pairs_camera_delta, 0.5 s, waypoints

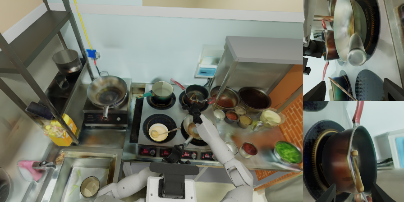R 344 31 1344, 1 -48 88, 37 -81 -45, 41. L 203 330 1103, 58 -28 76, -19 87 46, 65. Camera 1209, 2 -64 -77

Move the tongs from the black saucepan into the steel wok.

R: position x=+6 y=-36 z=+77 rotation rx=-5.4 ry=+5.6 rz=-5.3 grip=-1 | L: position x=+0 y=+0 z=+0 grip=+1
